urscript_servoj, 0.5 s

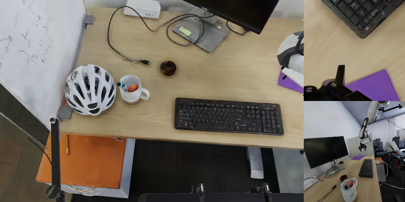R joints -11 35 -16 -114 14 153 14, 559 -286 184, 7 -7 -100, 77 63 1, 87. Camera 101 256 965, 46 -1 -89, -2 -100 1
servoj([-0.1834, 0.6071, -0.2758, -1.9970, 0.2368, 2.6738, 0.2516])
rq_move(0)

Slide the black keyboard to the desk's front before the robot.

servoj([-0.1827, 0.5791, -0.2832, -2.0314, 0.1938, 2.6908, 0.2710])
